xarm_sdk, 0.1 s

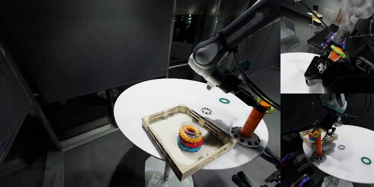R 361 -24 172, -87 -18 -45, -32 91 27, 78. Camera 285 553 445, 77 -42 -48, -50 -87 -4
arm.set_servo_cartesian([360.8, -24.1, 171.7, 149.3, -58.3, -133.7])
arm.set_gripper_position(752)

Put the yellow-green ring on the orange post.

arm.set_servo_cartesian([360.2, -23.4, 173.8, 149.7, -58.1, -133.9])
arm.set_gripper_position(761)
